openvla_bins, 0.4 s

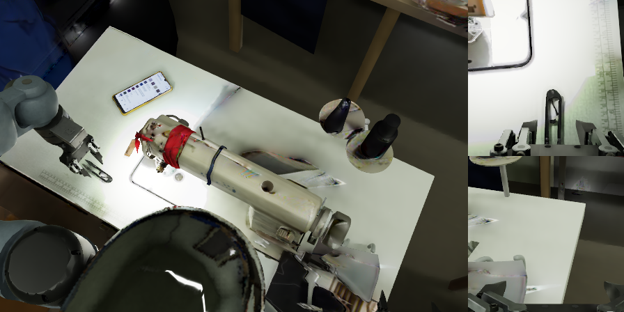R 368 298 918, 17 -46 87, 98 21 -8, 103. L -365 34 1129, 15 49 86, -55 76 -34, 44. Camera 1089, 0 -40 -91

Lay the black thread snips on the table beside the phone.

128 128 128 128 128 128 255 128 129 136 128 129 129 107
